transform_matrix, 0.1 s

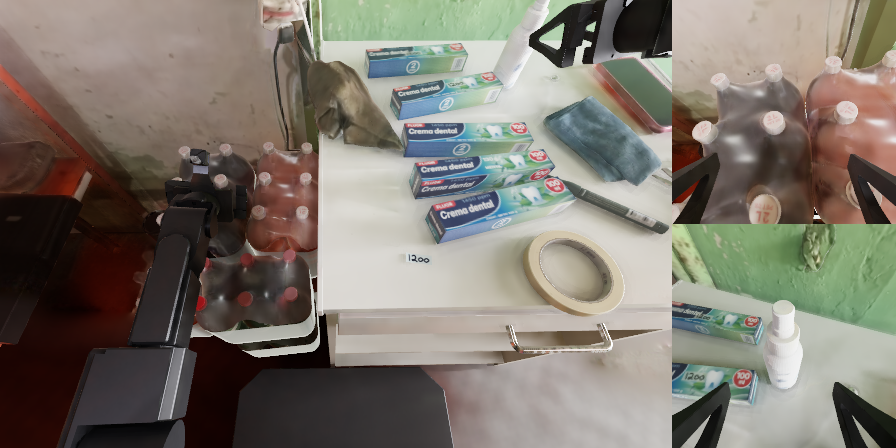R 667 -305 111, 80 29 -52, 34 -94 0, 79. L 609 272 -172, 84 9 -53, 1 -99 -15, 99. Base. Camera 218 25 341, 51 -1 -86, -1 -100 1
right matrix: 0.489 0.343 0.802 0.667 0.177 -0.939 0.294 -0.305 0.854 -0.002 -0.520 0.111; gripper: 0.079
left matrix: 0.541 0.010 0.841 0.609 -0.118 -0.989 0.087 0.272 0.833 -0.146 -0.534 -0.172; gripper: 0.099
base: 0.000 0.000 0.000

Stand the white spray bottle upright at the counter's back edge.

right matrix: 0.492 0.343 0.800 0.666 0.177 -0.939 0.294 -0.305 0.853 -0.003 -0.523 0.109; gripper: 0.080
left matrix: 0.543 0.010 0.840 0.609 -0.118 -0.989 0.087 0.272 0.831 -0.146 -0.536 -0.172
base: 0.000 0.000 -0.001
